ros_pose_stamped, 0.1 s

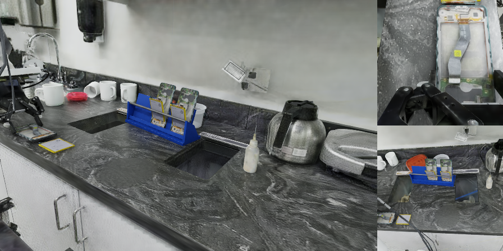R 346 349 12, 2 -60 -80, -100 -1 -1, 75. Camera 13 -468 324, 80 49 -34, 55 -83 7
pose: {position: {x: 0.3461, y: 0.3493, z: 0.0117}, orientation: {x: 0.673, y: -0.670, z: 0.228, w: 0.216}}
gripper: {position: 0.0751}

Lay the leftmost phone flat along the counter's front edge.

pose: {position: {x: 0.3440, y: 0.3506, z: 0.0104}, orientation: {x: 0.677, y: -0.667, z: 0.222, w: 0.218}}
gripper: {position: 0.0359}
